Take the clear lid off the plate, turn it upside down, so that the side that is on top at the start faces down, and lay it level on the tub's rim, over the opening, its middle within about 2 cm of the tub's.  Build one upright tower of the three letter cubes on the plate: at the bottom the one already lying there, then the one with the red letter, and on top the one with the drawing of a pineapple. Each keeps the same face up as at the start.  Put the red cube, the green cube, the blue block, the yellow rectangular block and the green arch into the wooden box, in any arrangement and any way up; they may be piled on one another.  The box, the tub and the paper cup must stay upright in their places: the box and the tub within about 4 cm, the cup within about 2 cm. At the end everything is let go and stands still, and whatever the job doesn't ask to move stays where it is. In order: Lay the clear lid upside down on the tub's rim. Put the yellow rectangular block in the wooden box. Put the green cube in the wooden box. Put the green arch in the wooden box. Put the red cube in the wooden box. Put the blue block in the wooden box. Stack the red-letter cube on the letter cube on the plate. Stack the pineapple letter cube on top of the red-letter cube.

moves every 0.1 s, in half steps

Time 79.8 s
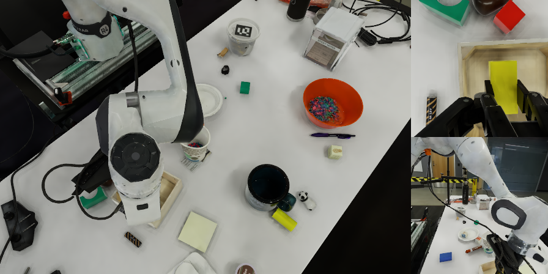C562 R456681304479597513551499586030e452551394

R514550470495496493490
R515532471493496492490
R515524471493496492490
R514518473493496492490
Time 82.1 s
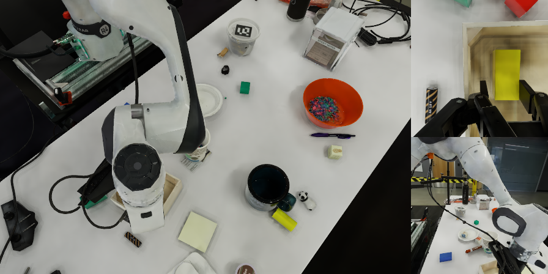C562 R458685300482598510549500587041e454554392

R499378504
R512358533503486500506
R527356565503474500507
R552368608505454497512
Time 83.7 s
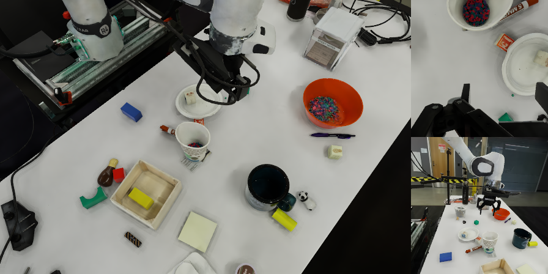C562 R509650362493600499432496573077e432525425

R573590637502420494500
R578596633503422492500
R580598630503424492500
R574592615505432494500
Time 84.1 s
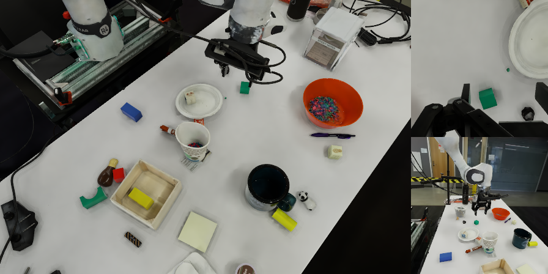C562 R523664383498600499408498540077e440528427

R567586602504438495500
R548582571502454497500
R535580546501468498500
R518580522501482498500
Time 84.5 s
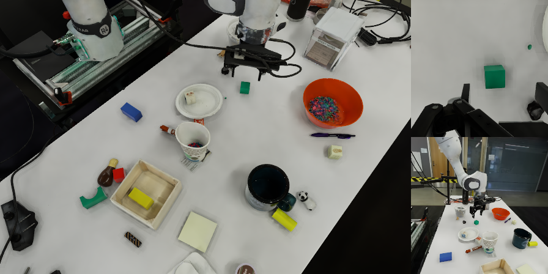C562 R530677395500600500402500518077e450533428

R509582507500490500500
R504570501
R504558498
R504534498
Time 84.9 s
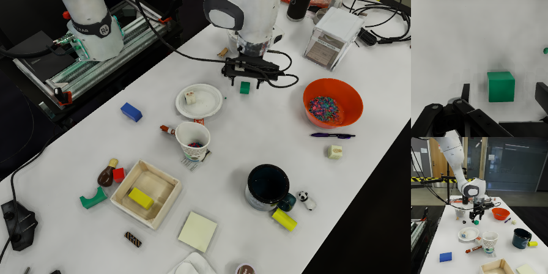C562 R530688395500600500401500515077e457538426

R504514498
hold
R502494501
R500494503
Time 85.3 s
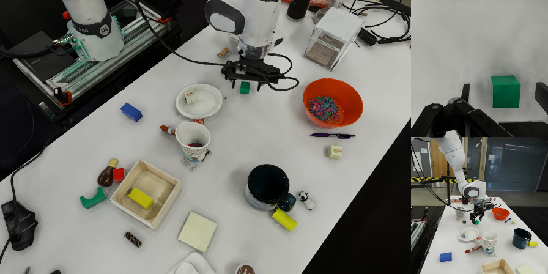C562 R531689395500600500401500515077e459539426

R498496503
R495496503
R496496502
R496496502
R496496502
R496496502
R496496502
R496496502
R496496502
R495498503
R495498503
R493500502
R494500501
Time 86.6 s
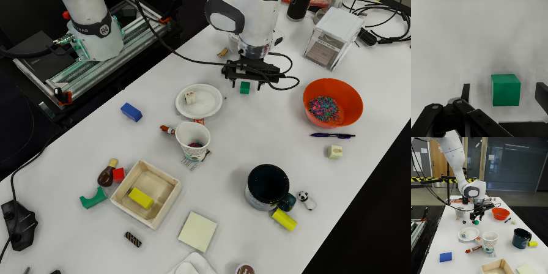C562 R531689395500600500401500514077e458539426

R496500502
hold
hold
hold
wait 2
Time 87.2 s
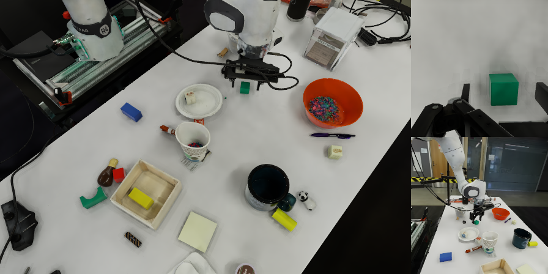C562 R531689395500600500401500514077e458539426

R500500500500500500460
R500500500500500500460
R500500500500500500460
R500500500500500500460
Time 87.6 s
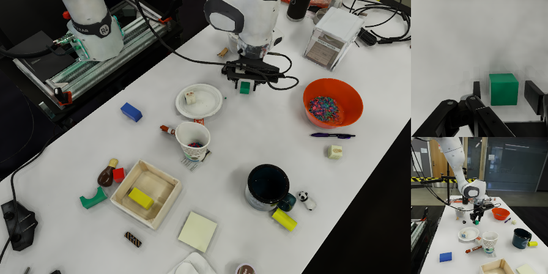C562 R531689395500600500401500514051e458539426

R500500500500500500460
R500500500500500500460
R500500500500500500464
R500500500500500500471
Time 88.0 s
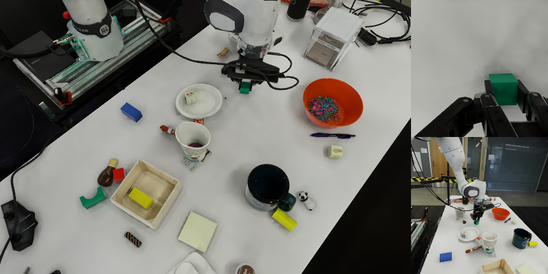C562 R531689395500600500401500514030e458539426

R500500500500500500471
R501500498500500500471
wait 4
R500482500
R500466500
R497416495
R492374488
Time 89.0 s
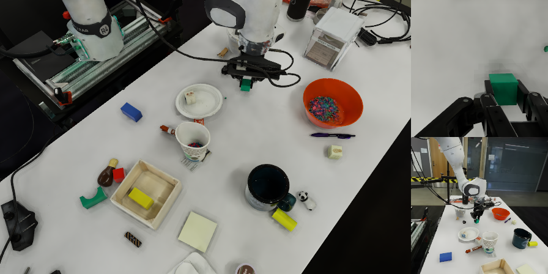C562 R531684396500600501401500514030e454536426

R464352456497502500490
R434344422494504501490
R400374388493506502490
R378404367493506505490
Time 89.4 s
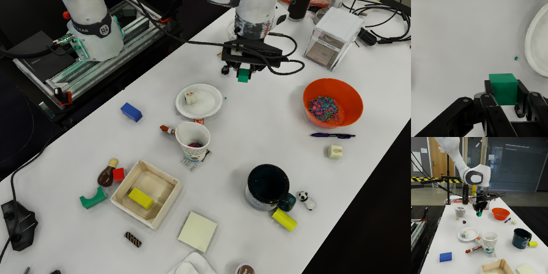C562 R524662385500600501401500517030e439527427

R370434361493506505490
R371450360493506505490
R376458363493506505490
R379458363493506505490
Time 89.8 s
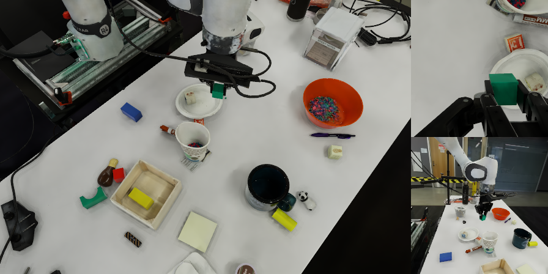C562 R505653363498600500402498522030e427524425

R382456363492506507490
R384456360492506507490
R390468356493510505490
R396480348495512503490
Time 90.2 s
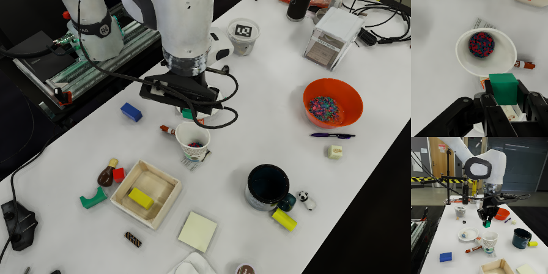C562 R487648344498600499404498527030e422523423

R405512346495518503490
R418540343498522503490
R439572352500526500490
R458594354501526498490
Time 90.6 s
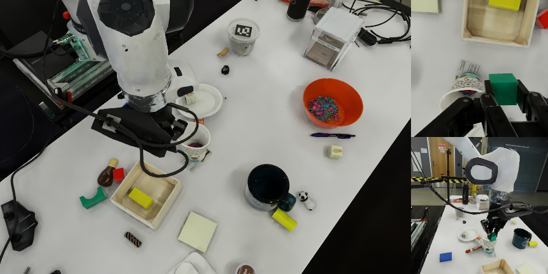C562 R472650325499600501408499538030e424525416

R474596369498524499490
R482590381497520500490
R493570405496514502490
R501550424494510501490
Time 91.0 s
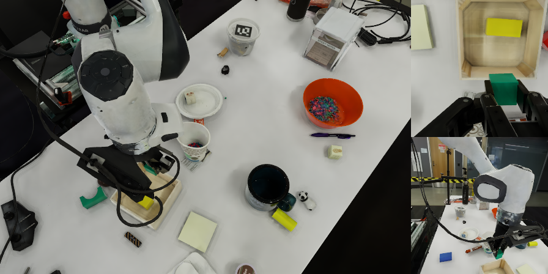C562 R467661313500600503412499548030e432531406

R508534445494504501490
R511526457493502499490
R512536466493500499490
R511550467493500499490
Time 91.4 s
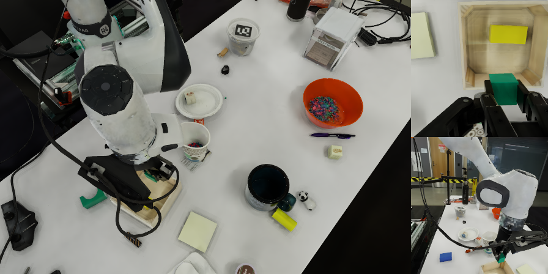C562 R467664311501600503413499549030e435534403

R508574471493500502490
R505592471493500502490
R505600471493500502490
R505600471493500502490
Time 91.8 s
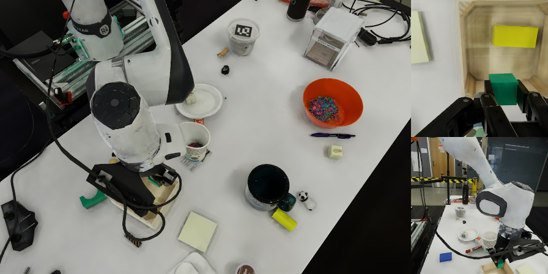C562 R467674311501600503413499549030e438537399

R505584471493500502490
R505568471493500502490
R506550469493500499490
R508538468493500499490
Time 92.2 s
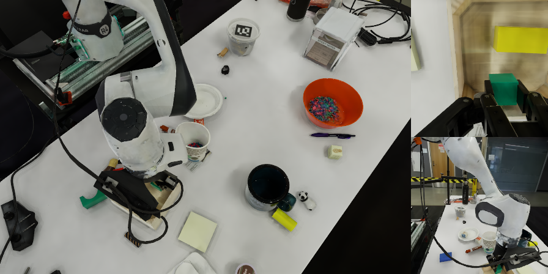C562 R467683311500600503413499550030e441541395

R506528469493500499490
R506522469493500499490
R507518472493498499490
R507516472494498501490
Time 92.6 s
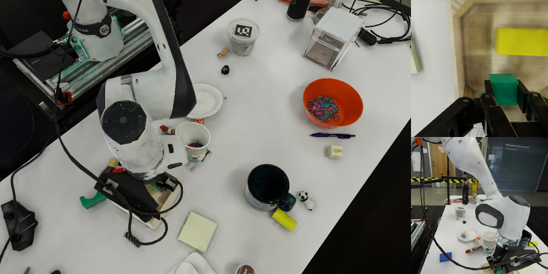C562 R467684311501600503413499550030e441542394

R507516472494498501514
R506516474493500502511
R505516478494500501511
R504514485
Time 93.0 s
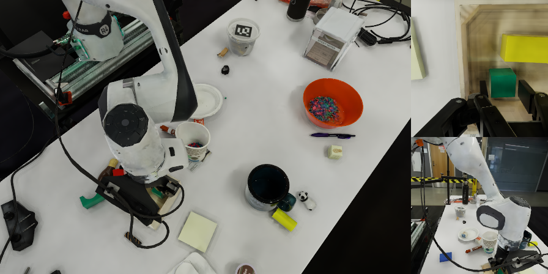C562 R468685308500600501413500549041e442544393

R503508492
R501502496
hold
R499496502
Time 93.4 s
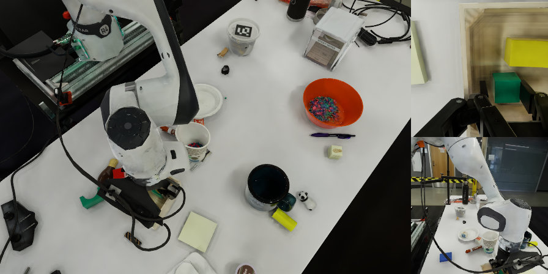C562 R468686307500600500413500549041e443545393

R499496502
R499496504
R499496504
R499496504
R499496504
R499496504
R499496504
R499496504
R499496504
R499496504
R499496504
R499498504
R499498504
R499500504
hold
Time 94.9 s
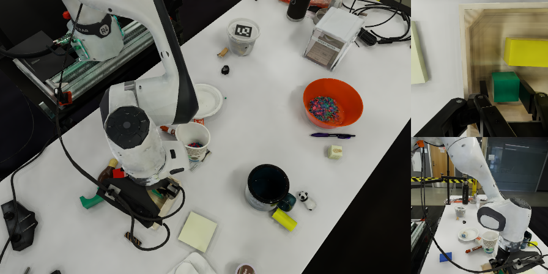C562 R468686307500600500413500549041e443544393

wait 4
R500482500
R500462500
R497422500
R492388504
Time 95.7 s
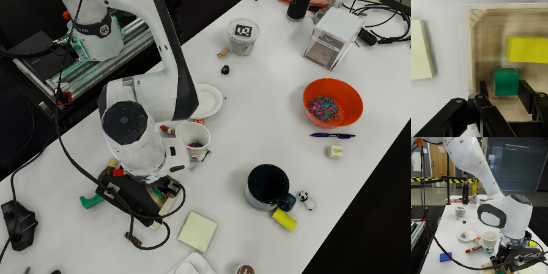C562 R469681306502600500413502549041e441542395

R456396501502510504509
R423418500501522506509
R373462499502538507517
R337496496504550508510
